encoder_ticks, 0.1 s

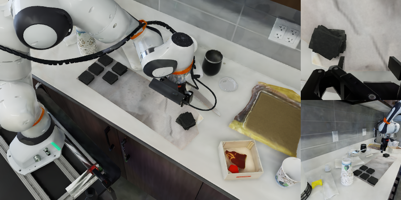R joints -25 15 -3 -129 1 145 -38, 476 -252 81, 0 0 -100, -16 99 0, 74. Camera -50 -661 1043, 39 41 -82, 72 -69 0
1765,2217,2011,575,2063,3692,1610,74

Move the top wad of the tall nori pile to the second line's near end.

1759,2230,2005,582,2065,3702,1624,74
